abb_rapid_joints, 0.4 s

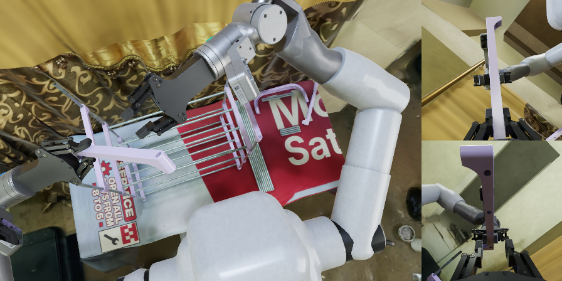R joints 102 29 -68 -85 74 -13 58, 274 119 819, -46 89 0, 61 31 73, 30. L joints 64 76 -88 -116 -90 -29 -61, 264 206 782, 11 -94 32, -60 -32 -73, 13. Camera 121 44 1231, 23 -6 -97, -25 -97 0
T_ROB_R: MoveAbsJ [102.4,28.9,-68.4,-85.0,73.8,-12.8,58.3], vmax, fine, tool0;
T_ROB_R: g_MoveTo 30.2;
T_ROB_L: MoveAbsJ [64.3,76.5,-88.0,-116.4,-90.1,-29.3,-60.9], vmax, fine, tool0;
T_ROB_L: g_MoveTo 13.0;

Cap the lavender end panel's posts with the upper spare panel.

T_ROB_R: MoveAbsJ [101.9,27.6,-68.4,-86.6,73.8,-13.0,56.5], vmax, fine, tool0;
T_ROB_R: g_MoveTo 30.6;
T_ROB_L: MoveAbsJ [64.3,76.4,-87.8,-116.8,-90.5,-29.5,-60.8], vmax, fine, tool0;
T_ROB_L: g_MoveTo 0.0;
